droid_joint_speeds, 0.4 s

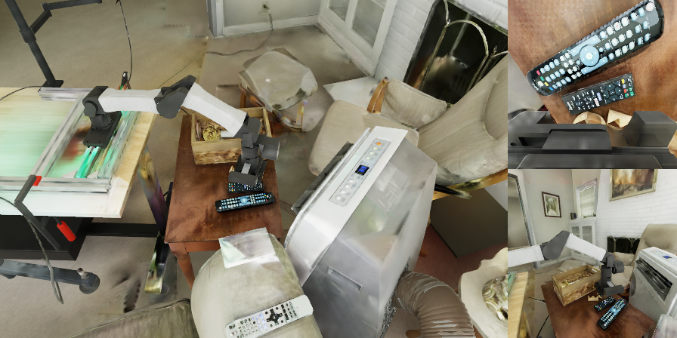R joints -11 173 143 -62 -1 93, 522 -53 36, -1 2 -100, -97 23 2, 52. Camera 543 -869 943, -1 67 -74, 100 2 0

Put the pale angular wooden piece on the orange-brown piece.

[0.00, -0.20, -0.04, -0.16, -0.01, -0.06, 0.25]
